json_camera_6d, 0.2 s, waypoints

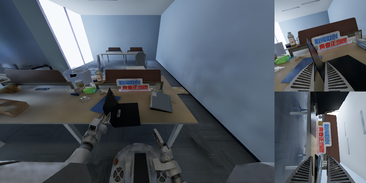R 137 318 596, -26 -53 81, 0 -84 -54, 42. L -233 171 596, 4 -40 92, 97 25 6, 28. Base. Camera 636, 0 -84 -55
{"right": {"position": [0.137, 0.318, 0.596], "rotation": [-0.966, 0.138, -0.218, 0.003, -0.839, -0.544], "gripper": 0.042}, "left": {"position": [-0.233, 0.171, 0.596], "rotation": [0.252, -0.882, -0.398, 0.967, 0.249, 0.061], "gripper": 0.028}, "base": [0.000, 0.000, 0.000]}

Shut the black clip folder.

{"right": {"position": [0.137, 0.318, 0.596], "rotation": [-0.966, 0.136, -0.220, 0.005, -0.839, -0.544], "gripper": 0.043}, "left": {"position": [-0.204, 0.168, 0.596], "rotation": [0.385, -0.835, -0.393, 0.921, 0.374, 0.107], "gripper": 0.028}, "base": [0.000, 0.000, 0.000]}
